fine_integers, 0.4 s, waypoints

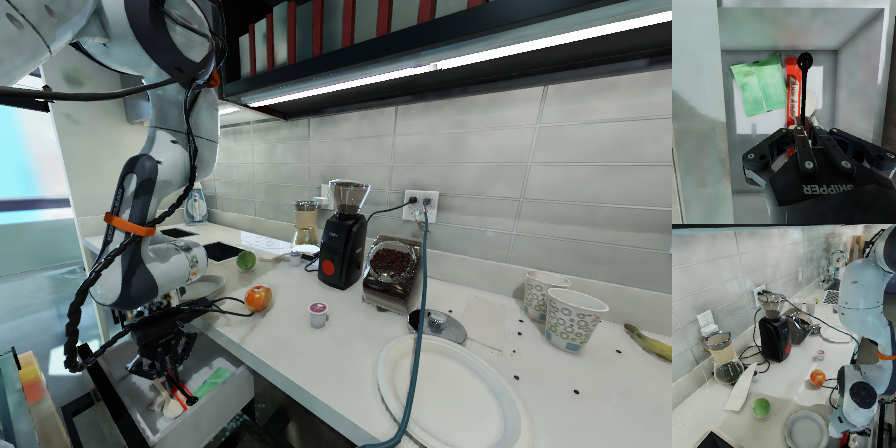R 258 104 -116, -1 -23 -97, -100 3 0, 11. Camera 91 -410 355, 85 48 -21, 50 -86 4
25766,10447,-11602,20577,-21270,2402,1114

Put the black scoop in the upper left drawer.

25069,11089,-12812,20783,-21290,2264,48
